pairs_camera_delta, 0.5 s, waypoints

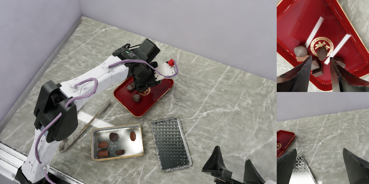R 257 175 511, 37 -86 37, 92 40 1, 89. L 29 -34 789, 41 27 87, 13 93 -35, 37. Camera 773, -1 -40 -92

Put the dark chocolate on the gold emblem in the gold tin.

R: position x=+0 y=+0 z=+0 rotation rx=+0.1 ry=+0.0 rz=+0.0 | L: position x=-4 y=+1 z=+5 rotation rx=-0.6 ry=-1.3 rz=+0.0 grip=+1
